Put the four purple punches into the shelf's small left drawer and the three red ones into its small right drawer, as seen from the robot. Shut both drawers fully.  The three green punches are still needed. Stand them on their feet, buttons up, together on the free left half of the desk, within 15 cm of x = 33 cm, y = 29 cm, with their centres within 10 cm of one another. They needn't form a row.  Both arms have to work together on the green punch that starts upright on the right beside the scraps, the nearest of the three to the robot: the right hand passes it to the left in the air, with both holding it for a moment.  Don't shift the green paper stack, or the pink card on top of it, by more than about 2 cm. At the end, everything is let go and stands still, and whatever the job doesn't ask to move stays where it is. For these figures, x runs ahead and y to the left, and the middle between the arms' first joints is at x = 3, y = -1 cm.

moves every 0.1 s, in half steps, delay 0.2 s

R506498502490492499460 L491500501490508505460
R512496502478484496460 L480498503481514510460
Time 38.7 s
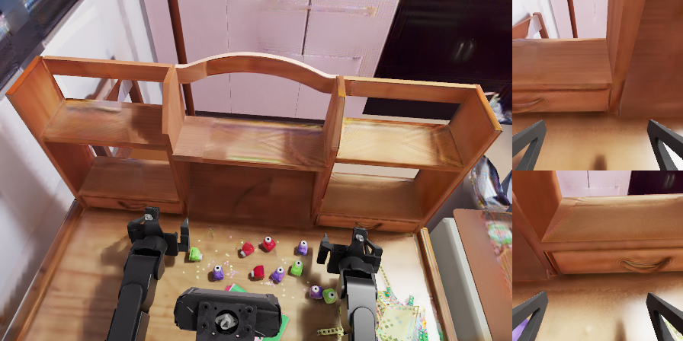C551 R561700356510540591599502488099e559693235 L446697368509537593600500490099e423693249

R526482509478480490460 L464484513481518517460
R530466517480478484468 L463476514483520519468
R524470517481476483483 L461476514486520522484
R518474515481476481495 L466482513484522522495
R519482511482476479500 L467484514485522524500
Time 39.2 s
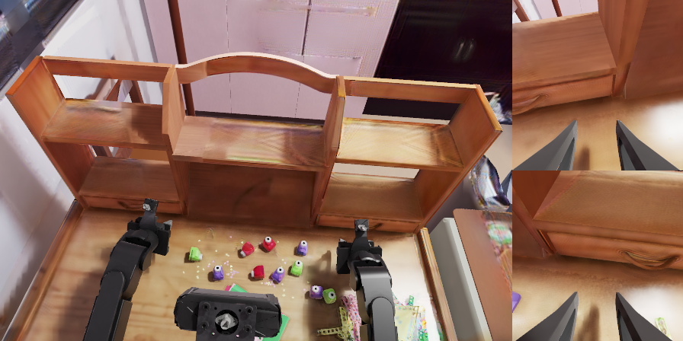C551 R563701355498562579600494507032e572689241 L441699368518558580596509472032e410689257

R521484514482474479500 L467488514488522528500
R524492511481476476500 L471500511488522528500
R527496514483478475500 L469504510487522529500
R522500510486476474500 L469502510489522530500
R522500510487476472500 L468500512493522531500
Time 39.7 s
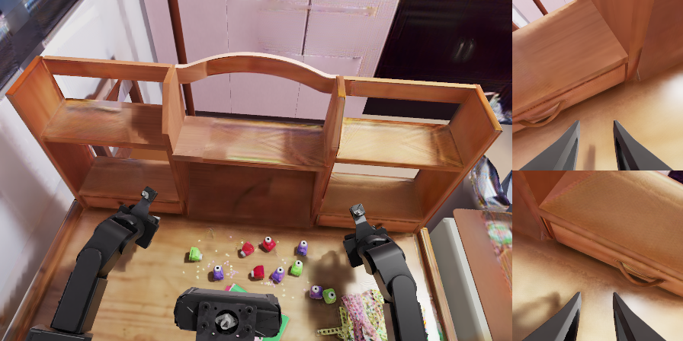C551 R566699356495574568593479529032e586683250 L436697369519570569585523453032e397682266

R524500509489476471500 L469504510494522530500
R526498511491476471500 L471504511496524530500
R529502508494476470500 L468504512499524532500
R530502511496476469500 L466502513501522532500
R527504507496476469500 L468504512502522530500
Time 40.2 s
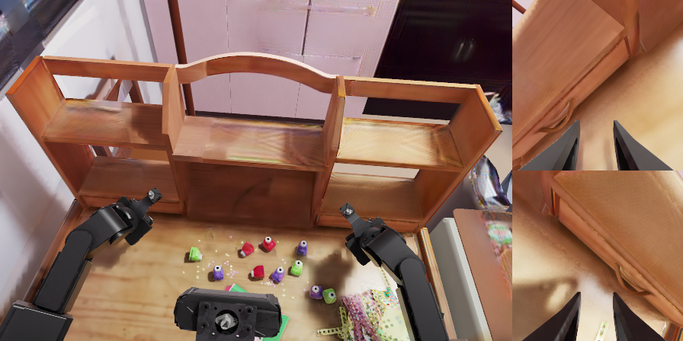C551 R569699357498580560576462553032e597675257 L431698370515578561564539434032e386673274

R526502509498476470500 L470502513504524531500
R526500509502476471500 L469504510506524530500
R528500510504476470500 L469502510509524529500
R527502507504474470500 L472504507507524528500
R523502506505476474500 L475502510508524526500
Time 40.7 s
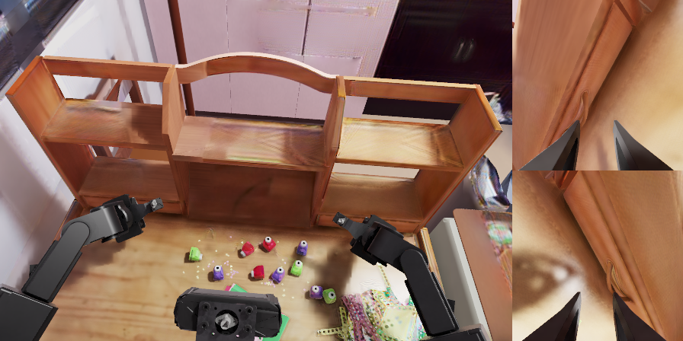C551 R572700359504579561548445568032e605668261 L425700372508578562535556425032e379664279

R521498505503488484500 L480500508507514517500
R520498505503488484500 L478502507505510515500
R516498508507482481500 L480502508509516516500
R520498505507484481500 L478502507509516516500
R519496507509484482500 L476500506509516518500
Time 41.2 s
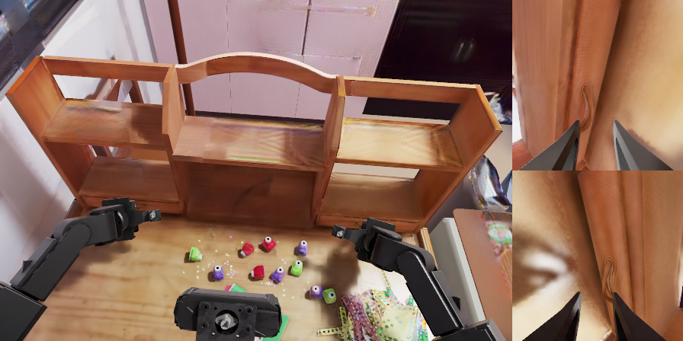C551 R575702360506575566522435572032e610662262 L422701374507574567509566425032e374658280

R514496507509480482500 L480500508510518519500
R515492505506488489500 L485498505507510511500
R513490505 L489496502
R507490505 L494494504
R507490505 L494494504
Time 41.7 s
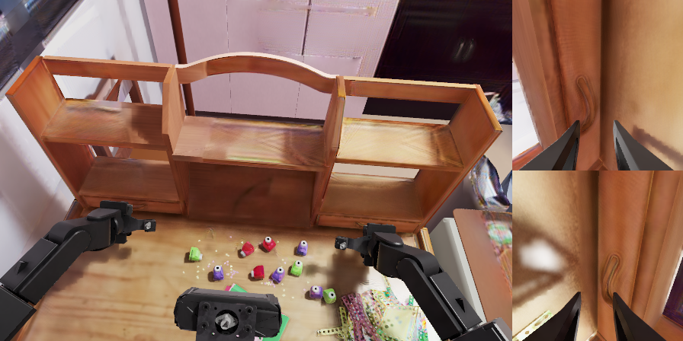C551 R577703360505572570506430571032e613658262 L418702374507571570494570429032e371654281

R507490505 L494494504
R507490505 L494494504
R505490504 L494494504
R503494503 L495496502
hold
hold
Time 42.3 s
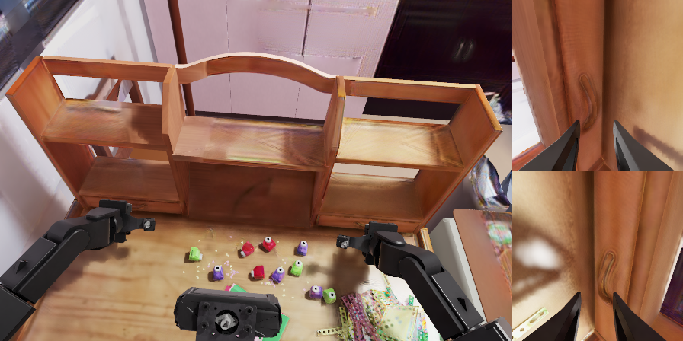C551 R578702361506571570506430571032e614657262 L418701375506571570494571430032e370653281

hold
R500504506 L502506507
R501508515 L502510513
R504508512 L503510510
R507514511 L506512508
R505520510 L510514508
R502522511 L509514510
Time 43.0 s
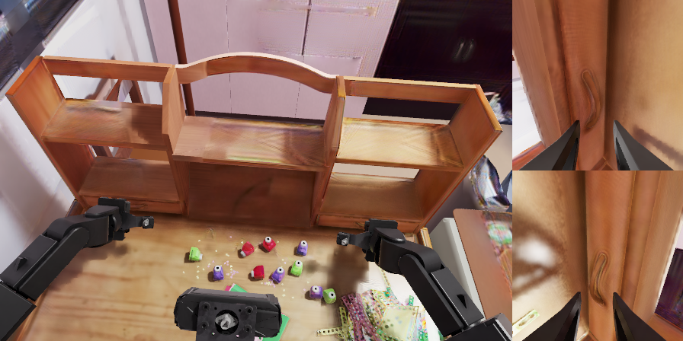C551 R578701362505570571505429570032e614656263 L417702377506571571493571430032e371653282

R500522513 L509514510
R498522512 L509514510
R500522511 L509514510
R499518508 L508510507
R499516504 L508506503
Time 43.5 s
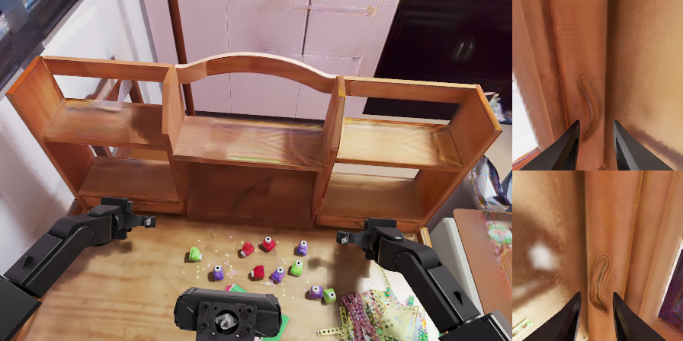C551 R579704365505570571505429570032e613657265 L417705379506571570493571430032e372654283

R497512501 L508506501
R497510503 L508504501
R497510501 L508504501
R497508501 L511504500
R500504500 L508504501
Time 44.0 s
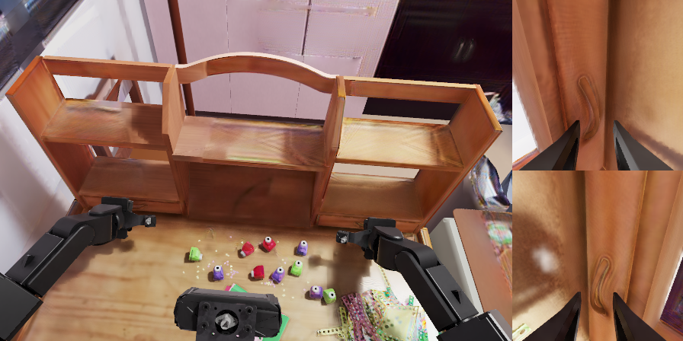C551 R579705365506571571506429570032e613657265 L417705379506571570494571429032e372654284

L504502499
hold
hold
R501508504500502500488 L501506504500500500489
R500514511500500500488 L501514509500500500489
R499512508498500499474 L502512507500500500474
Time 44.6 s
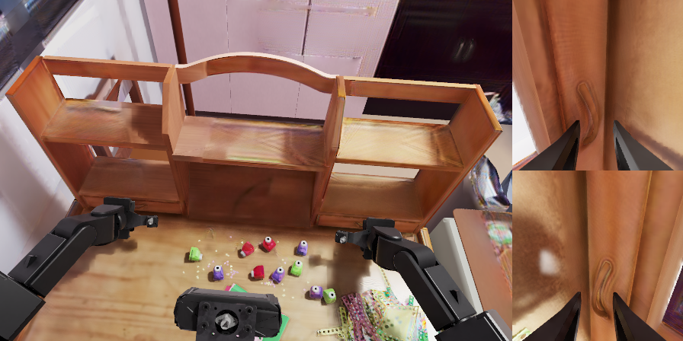C551 R579706366506571571506429570029e612658266 L418705379506571570494571430029e373655284

R501504503498502499481 L501506503498500499480
R502500501500500500489 L501504498498500499490
R500500500500500500489 L501504498498500499490
R502500501500500500489 L501504498498500499490
R499500478 L498504476
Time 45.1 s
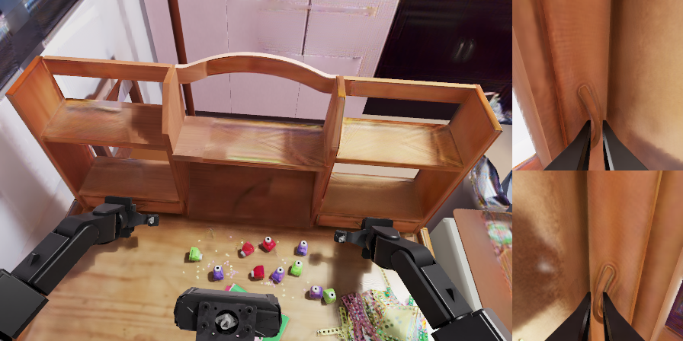C551 R579707367506571570506429570012e611659266 L418706381506570571493571430011e373656284

R498500459 L496504456
R494502434 L494506434
R490500420 L496506422
R491500418 L495506420
R490500420 L496504422
R492500427 L497502431
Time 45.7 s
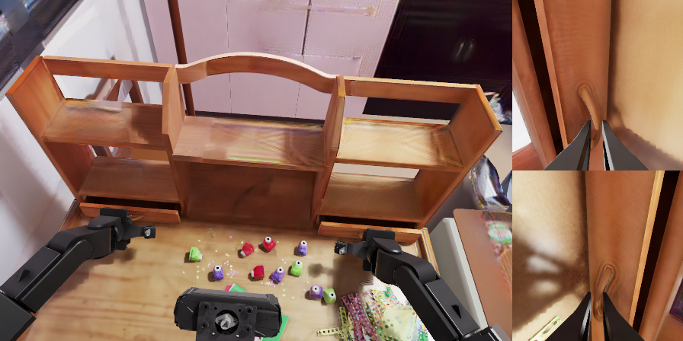C551 R578707357507570571507429570012e613658259 L417706371506570571494572431011e370654277

R492500433 L497502437
R495500456 L500502460
R497500473 L499504478
R499500485 L501502490
R499500485 L501502490
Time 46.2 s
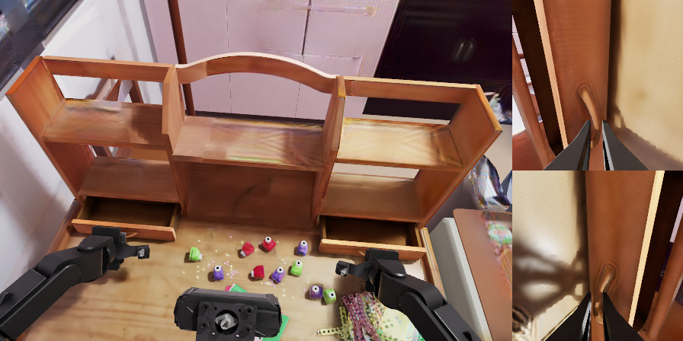C551 R577707346507570571507428569012e616656250 L416706360506570571494572431011e366651269

R499500485498498499514 L501502490498500499514
R499500485498498499507 L501502490498500499508
R498500489498498499505 L500504489498500499507
R498500495 L499500496
hold
hold
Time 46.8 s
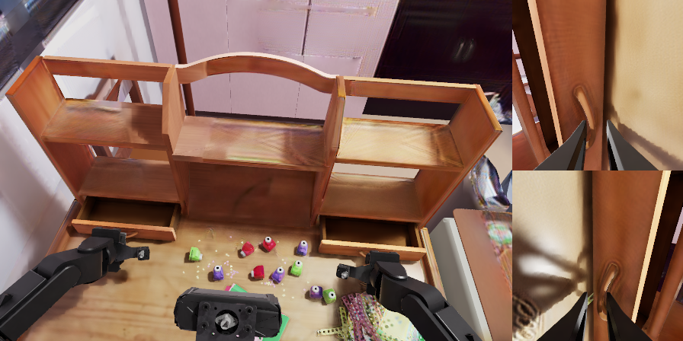C551 R577707345507570571506429570019e617656249 L416707359506570571494571430019e366651268

R498484487 L496482486
R499466474502500501500 L494464475502500501500
R497454471497498508512 L497452471496502494511
R495452473490498518512 L502448475487504483511
R502448494488498521515 L500440500490504481515
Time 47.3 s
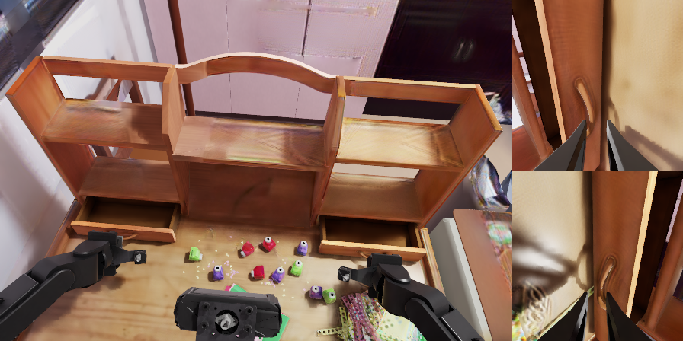C551 R576704340505572569508431572021e618653247 L416705354507573568495569427021e363648266

R508454503488498523509 L493446508488502481510
R510462508489500519511 L497458508484502479512
R516464510488500517508 L492462512485502484508
R519482511494502506505 L484476515494498494505
R525492519501506496500 L484486522
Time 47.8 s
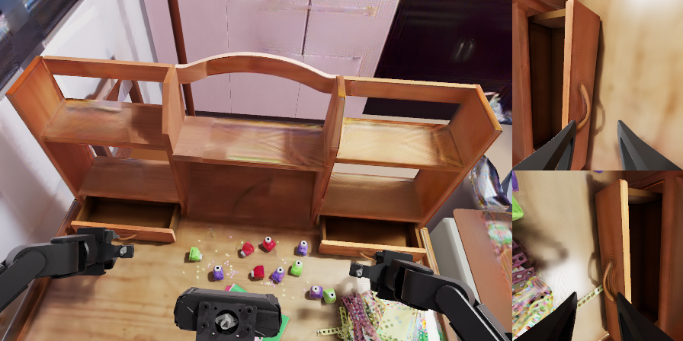C551 R572695334484581557519446582041e623645245 L418696348525582552504553415041e359639266

R515496518 L492492516
R513496517 L495492515
R510496519 L495492515
R511496517 L495492515
R509496512 L495492513
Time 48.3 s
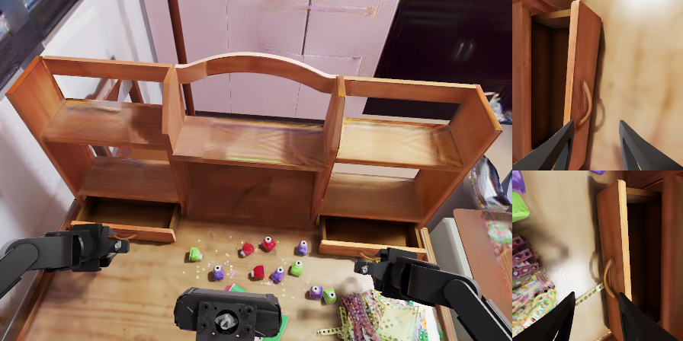C551 R574694334484582555520449583043e624643245 L417695348526582550505551414043e358637266

R504500506 L497494509
R502500505 L499498504
hold
hold
hold
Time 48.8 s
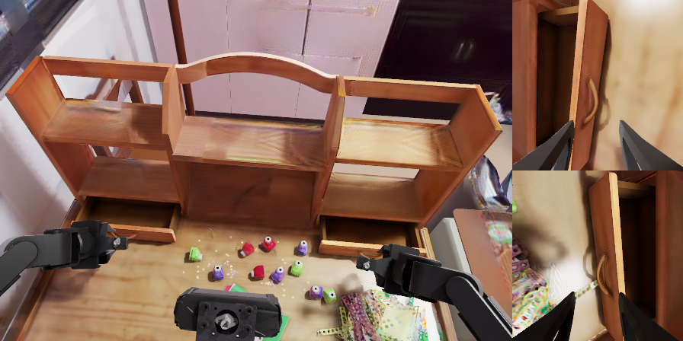C551 R576693336485582556520448583043e624643246 L416694350526582551506552415043e358637267

hold
L520502497496500501507
L541504491491498501507
L570506487487500495500
L583514476482502496500
L586508478484502497500
L588504480485502495500
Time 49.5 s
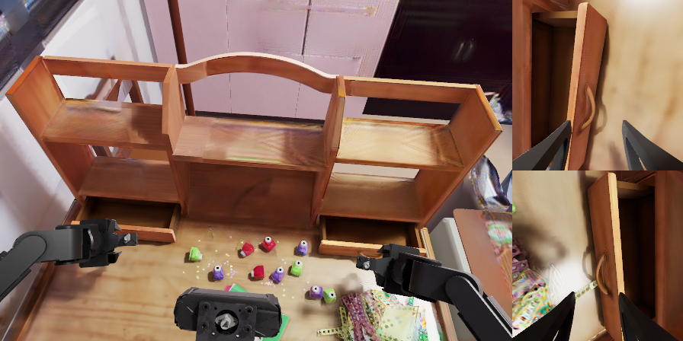C551 R576693336485582556520447583043e624643246 L421695349521586547509546412049e361642271

L586506478485504495500
L584506479485504495500
L585504477485502495500
L582504478484502497500
L585504475485504495500
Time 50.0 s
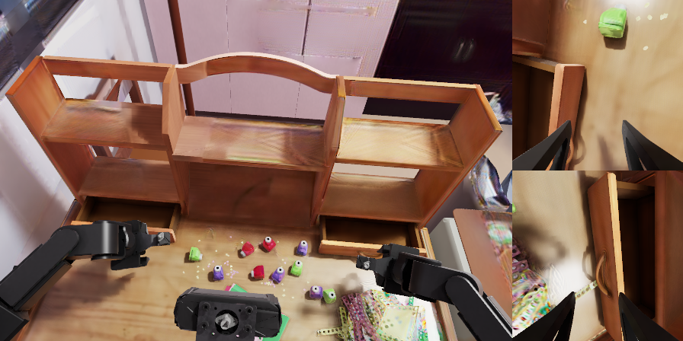C551 R576693336485582556520447583043e624643246 L438697346521592534512533406049e370653280

L582506478485502495500
L583506476483502494500e535512551
L580506478485502495500e533502556
L571506479484504498500
L573510475482502496500
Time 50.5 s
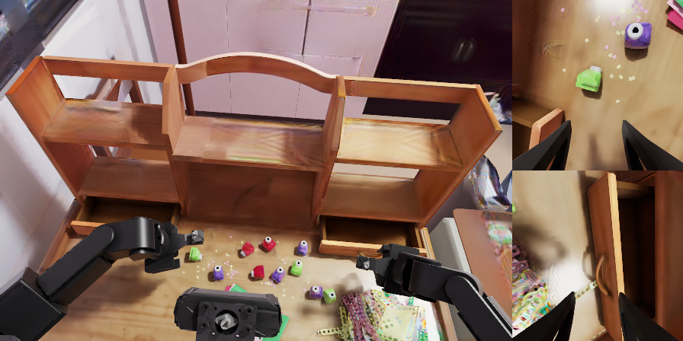C551 R576693336485582556520447583043e624643246 L456698342523595522516519403049e380660289

L555508483489502496500e525498538
L540508484490502499500e511480540
L523506489492502504500
L531508484489502500500
L536510481490502499500e515488531
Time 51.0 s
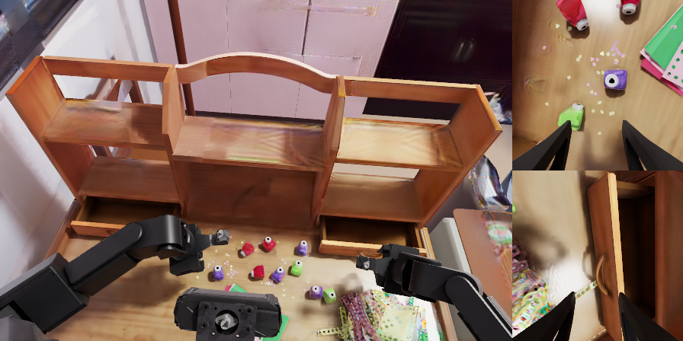C551 R576693336485582556520447583043e624643246 L469699339525596514517510402049e386660299

L527504489494502498500e504472536
L511502493497504503500
L503506491495502502500
L514508486492502499500e501478522
L517506489494500500500e502472530
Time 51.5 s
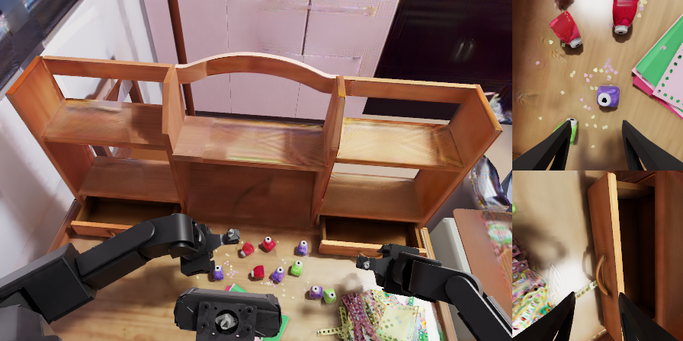C551 R576693336485582556520447583043e624643246 L475699338525596510517505402049e389657305

L509504493497504503500
L506508489
L504508489
L503506491e499488510
L503506491e499486510
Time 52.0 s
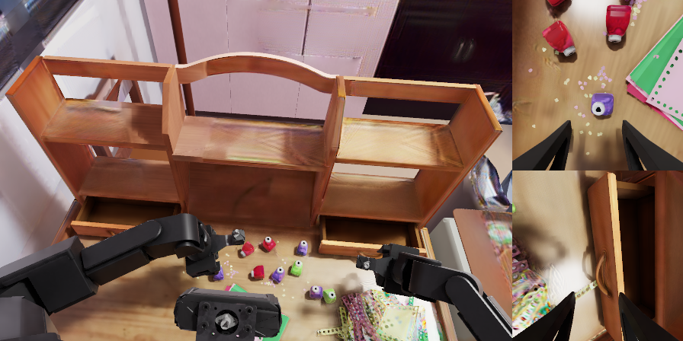C551 R576693336485582556520447583043e624643246 L478700337526596507517502402049e390654309

L499504491
L496504492
L496504492
L496504492
L498502495
